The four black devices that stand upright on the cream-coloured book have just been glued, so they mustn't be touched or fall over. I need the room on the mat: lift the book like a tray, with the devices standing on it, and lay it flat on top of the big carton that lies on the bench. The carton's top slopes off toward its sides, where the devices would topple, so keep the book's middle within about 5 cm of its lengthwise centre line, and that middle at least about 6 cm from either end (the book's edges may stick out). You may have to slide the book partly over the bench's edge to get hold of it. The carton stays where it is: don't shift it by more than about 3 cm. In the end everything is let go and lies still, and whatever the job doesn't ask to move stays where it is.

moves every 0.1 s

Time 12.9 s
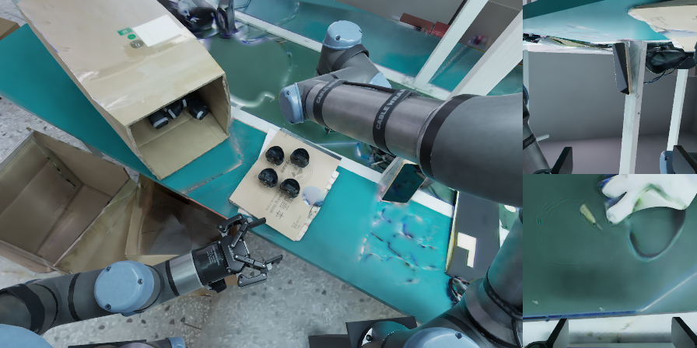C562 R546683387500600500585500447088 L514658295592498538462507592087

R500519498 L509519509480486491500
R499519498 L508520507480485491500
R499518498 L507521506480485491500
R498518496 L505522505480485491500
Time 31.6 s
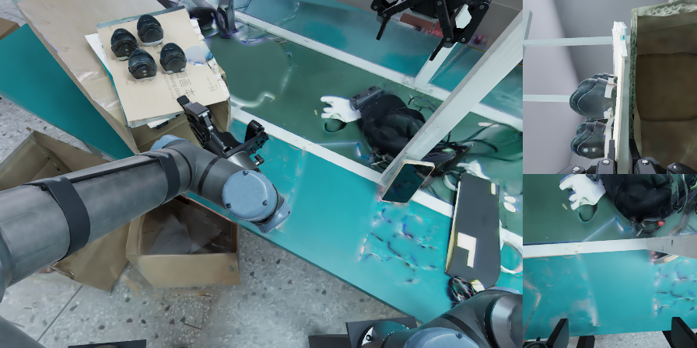C562 R562587354500600500585500447088 L460625359438484576490599512014

L501500499500499500529
L502500498500500500540
L503500496500500500532
L506501493500500500540
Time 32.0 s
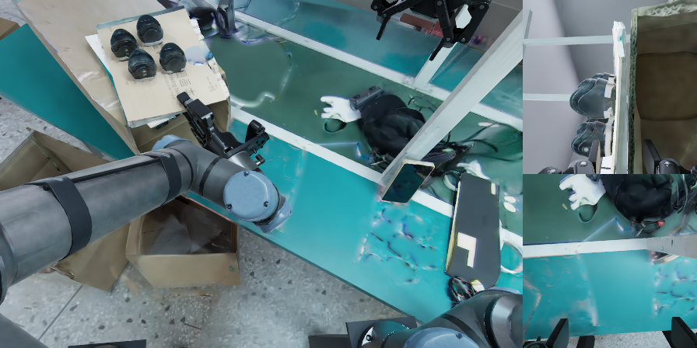C562 R562587354500600500585500447088 L461625359437484576490599512045

L509502489500500500535
L511503486500500501539
L513504484500500501531
L514504482500500500521
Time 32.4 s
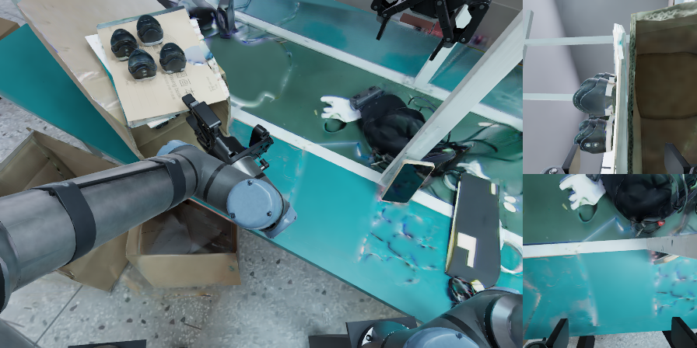C562 R562587354500600500585500447088 L463626356437484576489599512079

L514504482500500500512
L514504482500500500505
L513504483
L511504486
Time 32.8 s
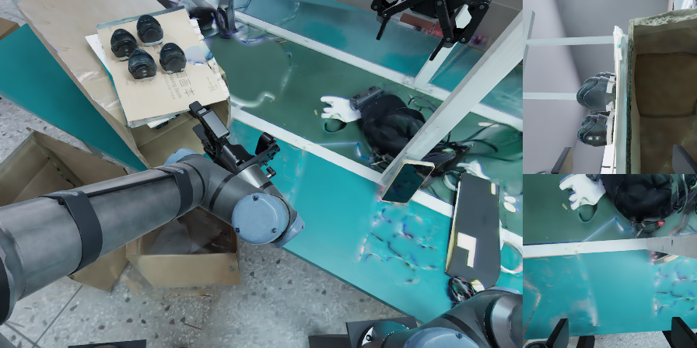C562 R562587354500600500585500447088 L466626352437484576490599513087

L511498486
L511493485
L512486485
L512480484
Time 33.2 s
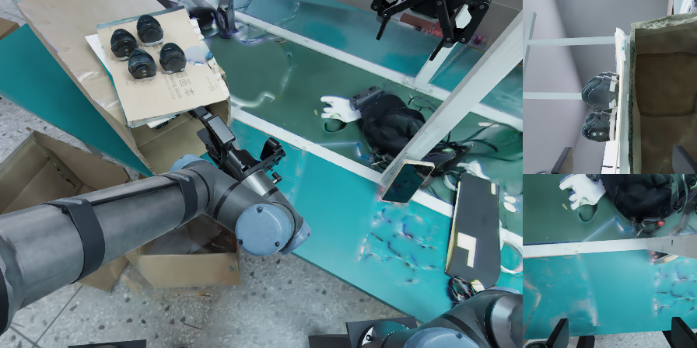C562 R562587354500600500585500447088 L469625349437484576489599512087

L511479485
L509480487
L507485491
L504490494
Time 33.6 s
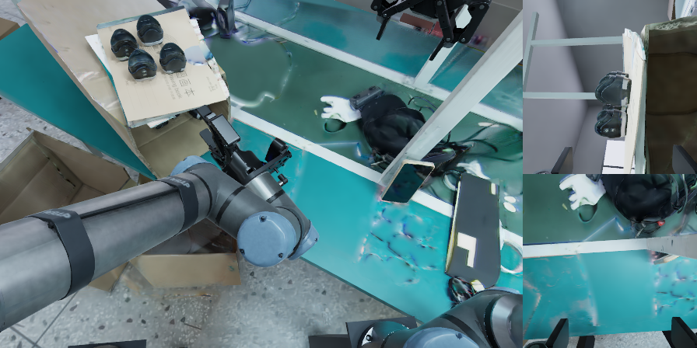C562 R562587354500600500585500447088 L471621345437484576489599512087

L502494497
L501496498
L500497499
L500498499
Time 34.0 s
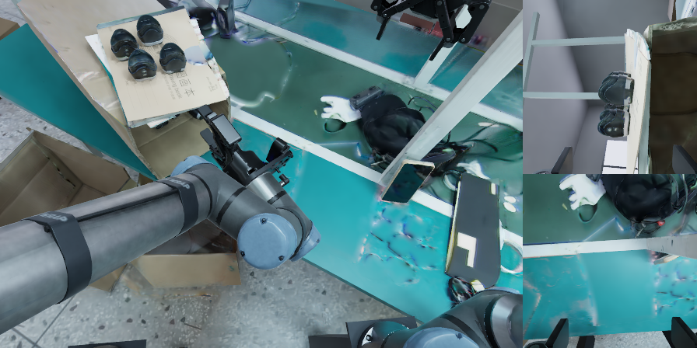C562 R562587354500600500585500447088 L472620345437484576489599512087

hold
hold
hold
hold
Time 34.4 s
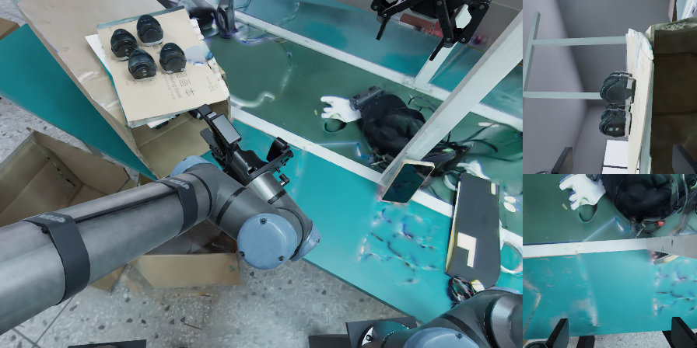C562 R562587354500600500585500447088 L472620345437484576489599512087

hold
hold
hold
hold
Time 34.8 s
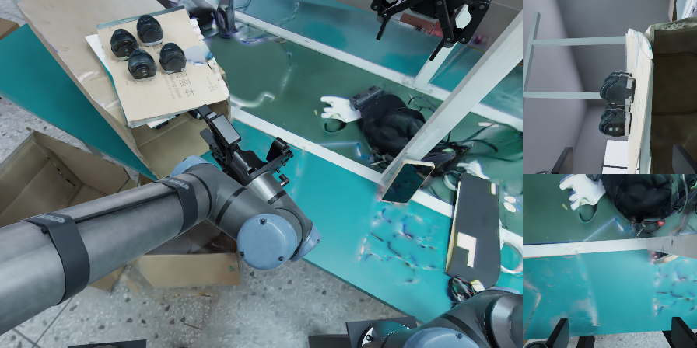C562 R562587354500600500585500447088 L472620345437484576489599512087

hold
hold
hold
hold
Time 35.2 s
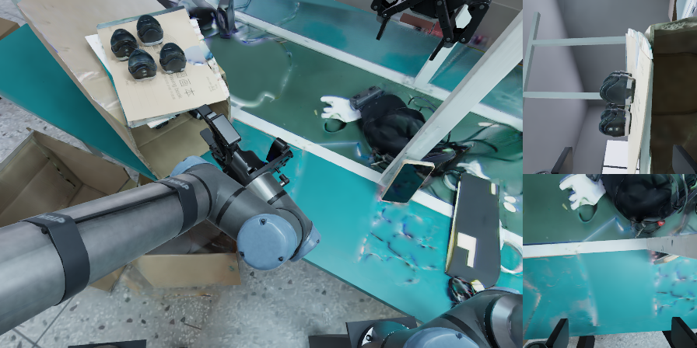C562 R562587354500600500585500447088 L472620345437484576489599512087

hold
hold
hold
hold
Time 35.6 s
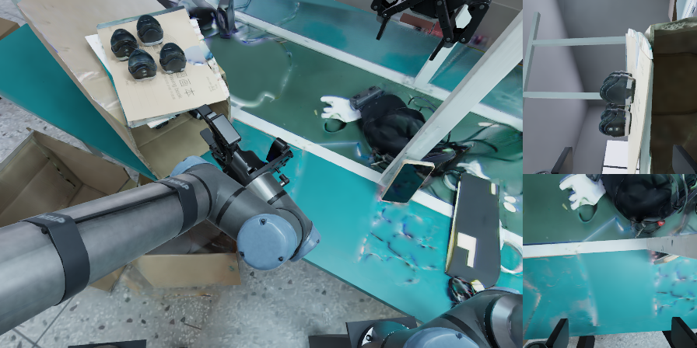C562 R562587354500600500585500447088 L472620345437484576489599512087

done
